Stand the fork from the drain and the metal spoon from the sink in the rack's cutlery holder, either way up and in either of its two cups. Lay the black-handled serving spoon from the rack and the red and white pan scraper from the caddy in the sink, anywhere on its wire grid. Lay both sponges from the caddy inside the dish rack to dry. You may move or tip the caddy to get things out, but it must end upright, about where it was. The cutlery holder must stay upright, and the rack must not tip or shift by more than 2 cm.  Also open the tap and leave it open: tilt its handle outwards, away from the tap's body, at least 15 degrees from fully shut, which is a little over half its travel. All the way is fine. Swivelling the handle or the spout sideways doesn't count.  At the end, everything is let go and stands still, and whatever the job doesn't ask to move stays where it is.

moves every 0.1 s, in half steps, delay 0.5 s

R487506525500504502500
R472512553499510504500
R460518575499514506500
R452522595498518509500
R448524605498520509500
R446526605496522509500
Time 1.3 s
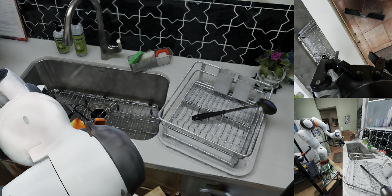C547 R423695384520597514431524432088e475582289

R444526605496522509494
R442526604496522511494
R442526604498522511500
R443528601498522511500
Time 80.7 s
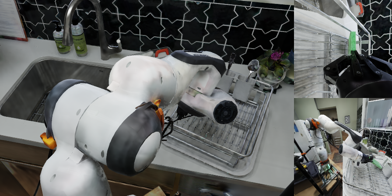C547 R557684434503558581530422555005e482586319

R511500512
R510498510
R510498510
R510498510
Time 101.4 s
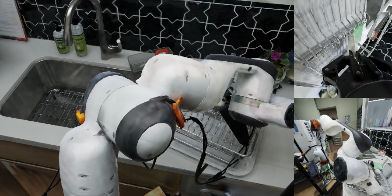C547 R577685420478566572445431546014e492592329

R509502504
R503502504
hold
R498496498
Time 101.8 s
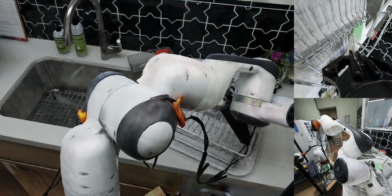C547 R579684420478565573445430545014e492593331

R498494498
R497494496
R497496496
R497496496
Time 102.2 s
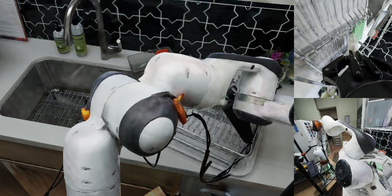C547 R580685421478566572444431546014e493594333

R498496498
R496496499
R496496499
R496496499502500502540
R496496499502500502540
R496498499502500502540
R497500496500500502531
R497502496500500502523
R498504498500500502514
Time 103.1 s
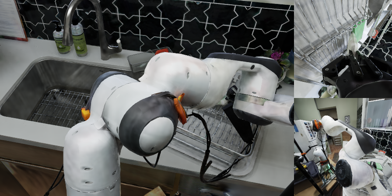C547 R580684421478565572444431546016e493594333

R498504498500500500505
hold
hold
hold
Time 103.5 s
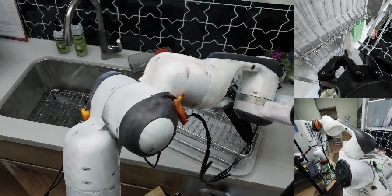C547 R580684421477565573444430545051e493594332

hold
hold
hold
hold
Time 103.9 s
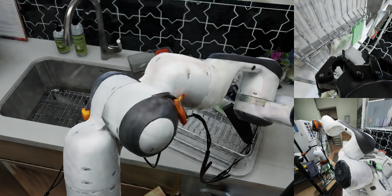C547 R580684421477565573445430545056e493593332

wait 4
R501478485498502498500
R498454472495506495500
R478446490488510492500
R454444515484512491500
R433448540482516491500
R440468537485512495500
R439478539483514495500
R444484536482516493500
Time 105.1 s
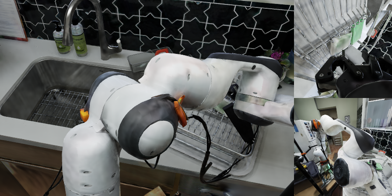C547 R580681420480566572443432547056e492591328

R440482545480518492500
R450484537485514495500
R447484541487514495492
R447488541486516493492
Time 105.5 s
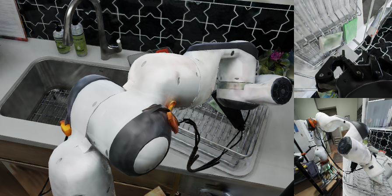C547 R572673427488572569442439554056e487587320

R441488549483518489495
R451490541486516493500
R448494545488516492500
R448498545488518490500
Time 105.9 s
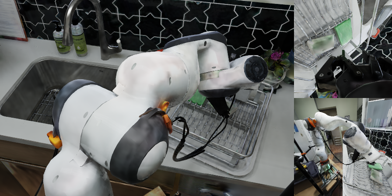C547 R563671434496577564442446561053e485585316

R443498550485520489500
R453500540490516492500
R452504544490516492492
R454508546490518490492
